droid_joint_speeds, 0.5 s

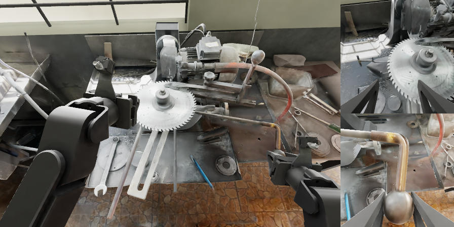R joints -33 17 -6 -72 -15 8 56, 733 -364 224, 78 -3 -62, -5 -100 -1, 39. L joints 60 -2 -30 61 23 15 -62, 821 66 372, 78 -17 -60, -20 -98 2, 59. Torso joints 40. Camera 570 -58 691, 55 2 -83, 2 -100 -2

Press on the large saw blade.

[-0.08, 0.03, 0.02, 0.13, -0.02, 0.06, -0.01, 1.00, -0.03, -0.02, -0.01, 0.07, -0.01, 0.02, -0.04, 0.40, 0.000]
